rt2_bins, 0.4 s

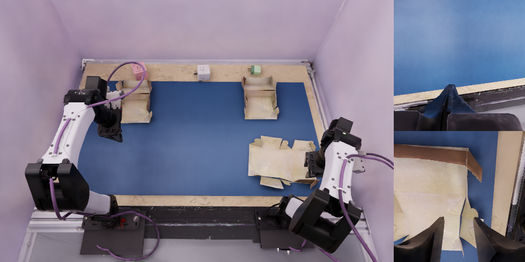R 148 -394 107, -1 -24 -97, -100 9 -2, 36. L 251 275 159, 20 -17 -97, -1 -99 17, 0. Camera -163 6 959, 48 0 -88, 0 -100 0

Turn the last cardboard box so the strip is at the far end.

0 128 128 128 128 128 127 149 128 128 128 128 128 128 255
